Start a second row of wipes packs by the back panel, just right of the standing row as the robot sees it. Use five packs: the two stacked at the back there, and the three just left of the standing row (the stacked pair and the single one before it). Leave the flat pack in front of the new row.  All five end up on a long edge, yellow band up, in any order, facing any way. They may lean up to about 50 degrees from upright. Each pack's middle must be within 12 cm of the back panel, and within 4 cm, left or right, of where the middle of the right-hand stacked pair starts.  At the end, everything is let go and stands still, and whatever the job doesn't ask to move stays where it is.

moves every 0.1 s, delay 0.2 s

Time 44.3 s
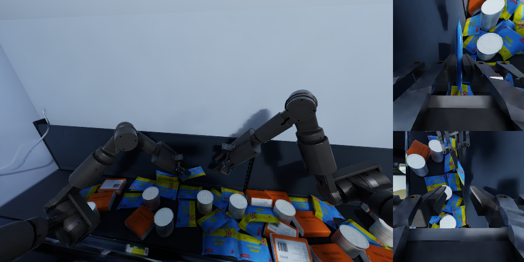C526 R521594359452580536527475593045e601583318 L492617375559576526506528404007e402596314 E500526

R490496496493505515500 L497487494488496488500
R490497496493505515500 L497488494488497488500
R490497496492506515500 L497488494487497487500
R491497496492506515500 L496488493487497487500e489507495
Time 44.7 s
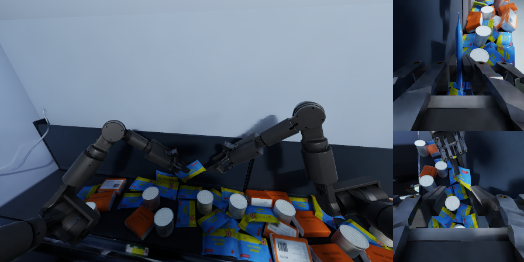C526 R516592357437571532539493592045e601592315 L491611372572567516515508401008e399598313 E500526

R490497496493505516500 L495488493487497487500e489508494
R490498495493505515500 L495488494487496487500
R490498495493505515500 L496488493487496487500
R490498495493505515500 L495489493488497487500
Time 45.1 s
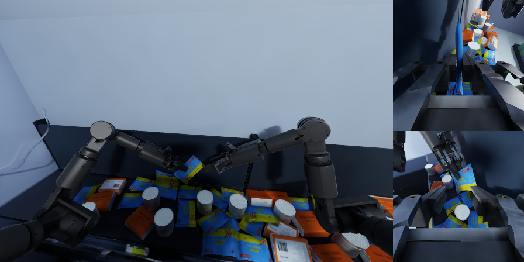C526 R512591356425558531546513588045e601603310 L489606369584554508519485403008e396601310 E500526

R490498495492506515500e501526480 L495489493488497487500
R490499495493505515500e500526478 L494489493487497487500
R491499496493505515500 L494490493487497487500
R491499496492506515500 L494490493487497488500
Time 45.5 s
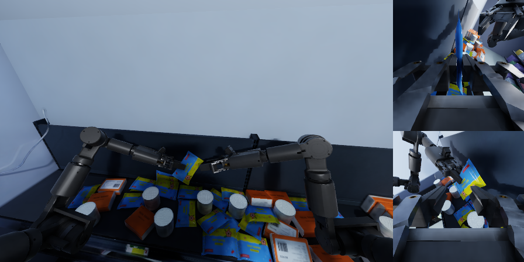C526 R508589354416543532548534581045e599615302 L487601366593537504518463409008e395608306 E500526

R490500495492505515500 L494490492487497487500
R490501494493505516500 L494490492488497487500
R490500494493506516500 L493491492487497487500
R491500495492506515500e554497464 L493491492487497487500
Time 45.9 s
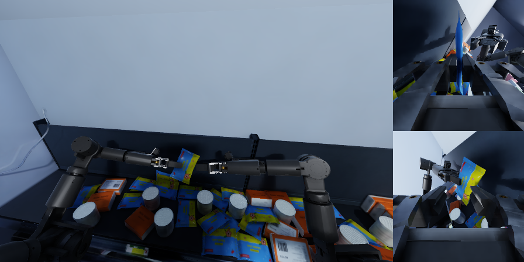C526 R503588352410524536543556571045e601626289 L484597363598517503513441420008e395615299 E500526

R492499495493506515500e559489474 L493490492487497487500
R492499494493506514500e547491483 L492490493487496487500
R491501494493506515500 L492492492487496487500e501518476
R492500495493505515500e505510480 L492492491487497487500e501520477
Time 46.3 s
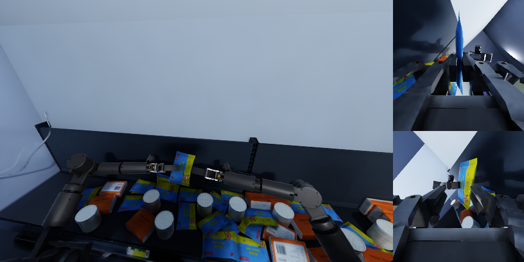C526 R498594351409509541535571561045e613633278 L479599360600501506504427432008e394625291 E500526

R491502495493505515500e492517476 L491494492487497487500
R491503494493506515500 L490496492487497487500
R492504494492505514500 L491496492488497488500
R495502497495503508500e490511485 L495499495493498493500
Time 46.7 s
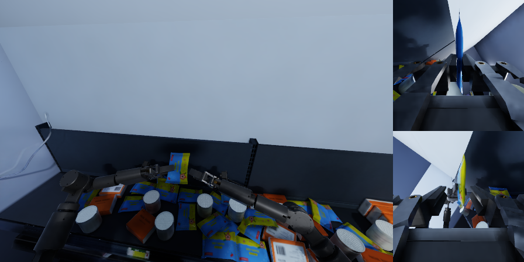C526 R494595349413494549522583551045e616636268 L475597357598482513492415448008e396633280 E500526

R494500501499501503500
R492500504 Le493504500
R493499506 Le492504501
R493499505
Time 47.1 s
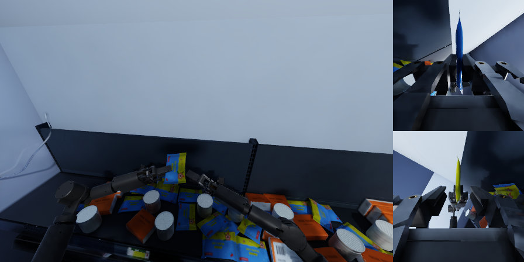C526 R491596348416488553515588545045e611640261 L474595355595475517485412455008e399637274 E500526

R494499504
R494499503
R495500503
R496500503
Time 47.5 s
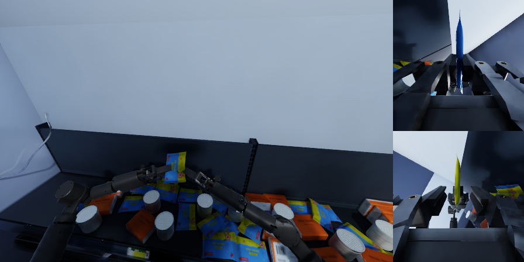C526 R489595350416487553515588545045e608640263 L473595355595475517485412455008e397637274 E500526

R496500503
R496500502 Le494503501
R497500501 Le494503501
R497500502e500502507
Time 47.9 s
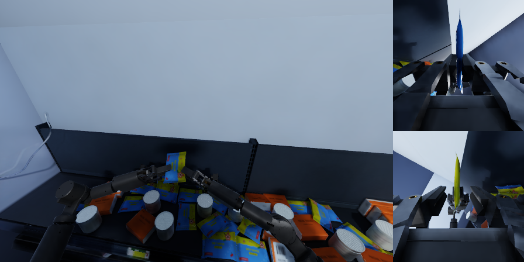C526 R487595351416487553515588545045e606640264 L473595355595474517484412455008e397637274 E500526

R497500502e501501508
R497500502
R497500502
R497500502
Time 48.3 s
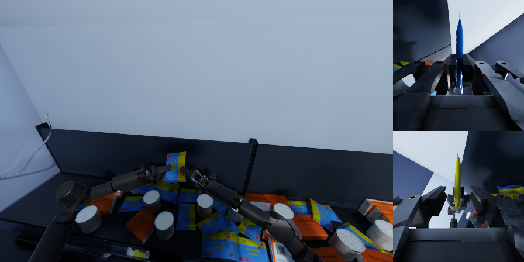C526 R485595352416488553515588545045e605639265 L473595355595475517485412455008e396637274 E500526

R497500502
R497500502
R497500502
R497500502
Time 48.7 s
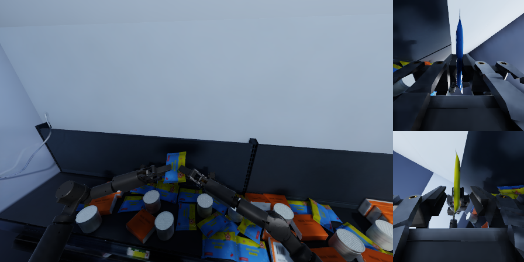C526 R484595353416488553515588545045e604639266 L473595355595474517484412455008e396637274 E500526

R497500501
hold
Re502502505
Re502502505
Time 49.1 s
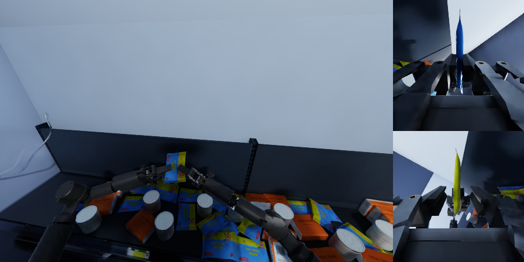C526 R483595353416487553515588545045e603639267 L473595355595474517484412455008e396637274 E500526

hold
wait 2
R500501500500500500495
R500500500500500500495
R500500500500500500492
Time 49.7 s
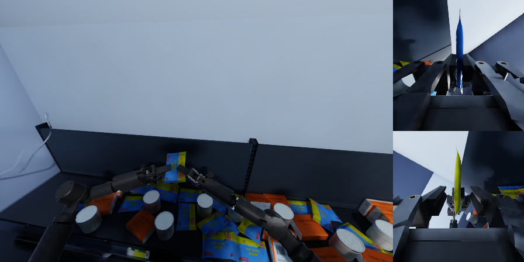C526 R482595353416487553515588545044e603639267 L473595355595474517484412455008e396637274 E500526

R500500500500500500492
R500500500500500500492
R500500500500500500492
R500501500500500500492
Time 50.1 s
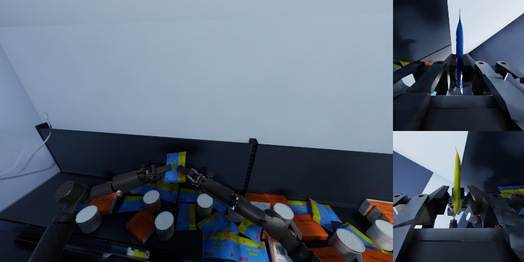C526 R483595353416488553515588545032e603639267 L473595355595474517484412455008e396637274 E500526

R500501500500500500492
R500500500500500500492 L500501501500500500525
R500501500500500500492 L500501500500500500525
R500501500500500500492 L500500500500500500518
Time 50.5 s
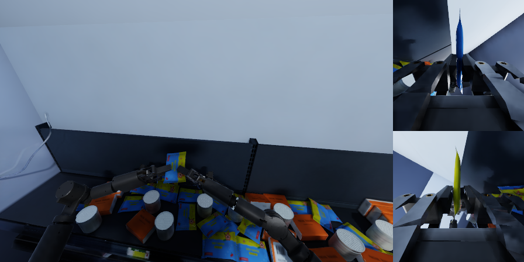C526 R482595353416488553515588545020e603639267 L473595355595474517484412455014e396637274 E500526

R500501500500500500494
R500500500500500500495
R500501500500500500495
R500501500500500500495
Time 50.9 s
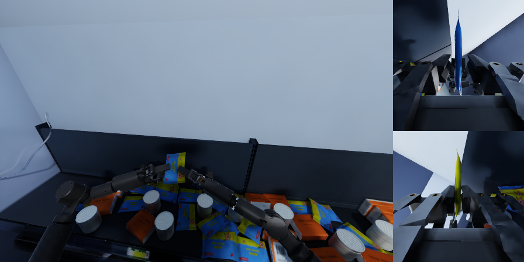C526 R482595353416488553515588545011e603639267 L473595355595474517484412455032e396637274 E500526

R500500500500500500495
R500500500500500500495
R500501500500500500495
R500501500500500500495
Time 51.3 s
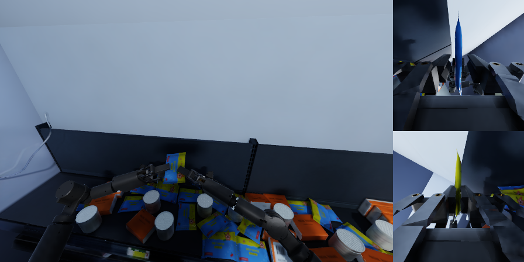C526 R482595353416488553515588545007e603639267 L473595355595474517484412455032e396637273 E500526

R500501500500500500506 L494502499500500500507
L488504498500500500507
L489504498500500500505
L489504498500500500507
L487504498500500500507
L489504498500500500506
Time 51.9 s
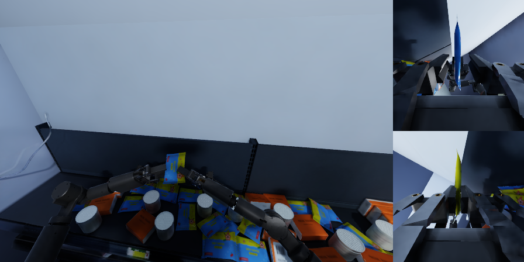C526 R482595353416488553515588545007e603639268 L470596355595474517484412455038e393636273 E500526

R505502501502498494500 L499506501503502506500
R511505501505496489500 L508507503506503512500
R510505502505496490500e527486522 L508505504505502510500
R510505502504496490500e527484522 L507507504505502510500
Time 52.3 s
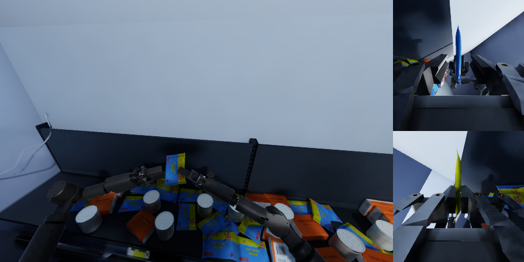C526 R484596353414492550519586547007e606637270 L467598355597479515489413453043e390635275 E500526

R512505502506496489500 L508509504506503513500
R510505501505497491500 L506507504505503510500
R510505501504497491500 L506508504506503510500
R512506502505496488500 L507510504507503512500
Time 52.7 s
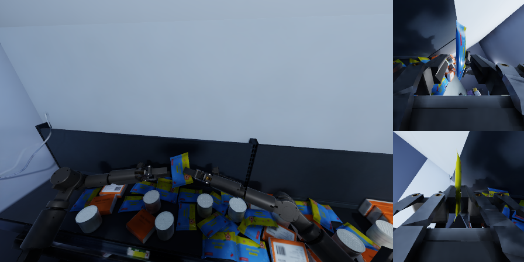C526 R489597354411501545529578555007e617630280 L470601356599495510501416446043e386630282 E500526

R511505502505496490500e520480517 L506508503505502510500
R511504501505496491500e519479516 L506508503505503511500e491487515
R512505502505496489500 L507511504507503513500e491483518
R510504502504497490500 L505508504506502510500
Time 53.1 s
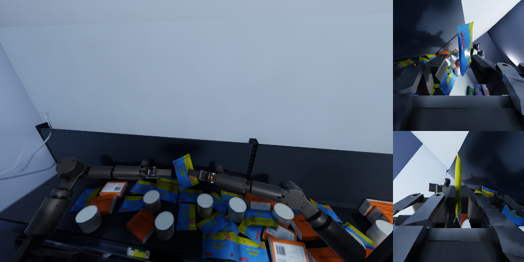C526 R493599354409512539537568563007e625622287 L474605357599513505513423438043e383624290 E500526

R510505501505497490500 L505508504505503510500
R512506501506496489500 L506510504506503512500
R510504502504497491500 L505508503505502510500
R510504502504496490500 L504509503505503510500
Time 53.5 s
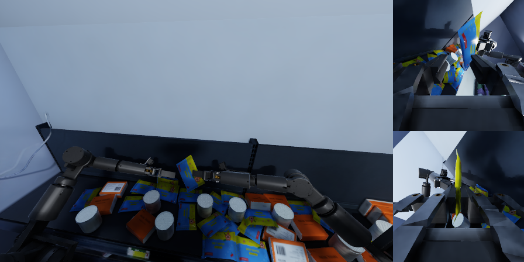C526 R498601355410522537543558570007e629615292 L476609359596527503522430432043e381618296 E500526

R513506501506495488500e511476513 L505511503507504513500
R510505501504497491500e510480509 L504509503506502510500
R510504502504497491500 L505509503505502510500
R513505502506496488500 L505511504506503513500
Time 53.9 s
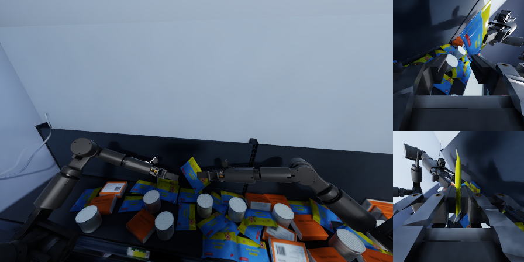C526 R502603356412534533546545576007e633606297 L478613360590543502530441425043e382612302 E500526

R511504502505497490500 L504509504505503510500
R510505501504496491500 L504510503505503510500
R512506501505496489500 L504511504507503512500
R510504501504497490500 L503509503506502510500
